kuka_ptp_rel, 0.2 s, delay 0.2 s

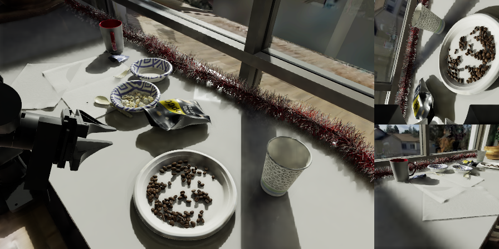R joints -78 54 39 -25 -45 34, 181 -196 132, 80 -38 -46, -56 -20 -80, 26. Camera 58 -543 476, 51 53 -67, 74 -67 3

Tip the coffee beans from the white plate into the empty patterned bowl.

PTP_REL {A1 -3.90, A2 4.10, A3 -0.49, A4 2.21, A5 -1.07, A6 2.17}
GRIP(25.8)
